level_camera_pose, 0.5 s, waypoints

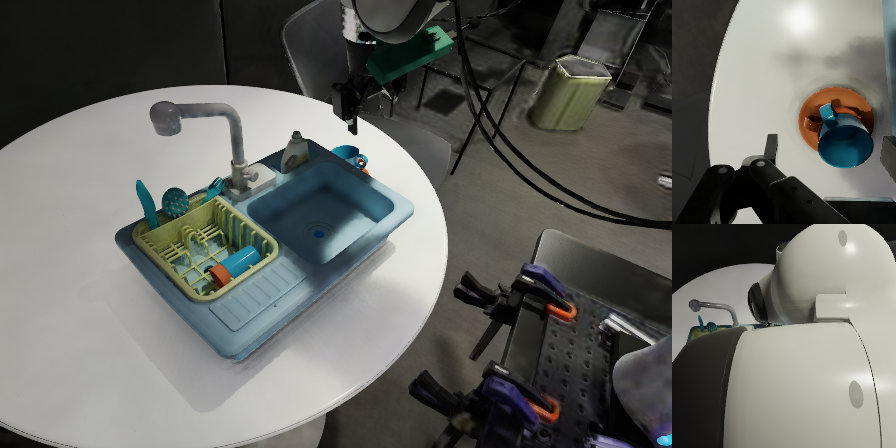R 103 392 666, 16 98 9, -80 19 -57, 72. Camera 547, 7 70 71, 99 -10 0
R526598416516598509420519443072

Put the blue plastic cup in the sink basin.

R523603426504598478407496464072
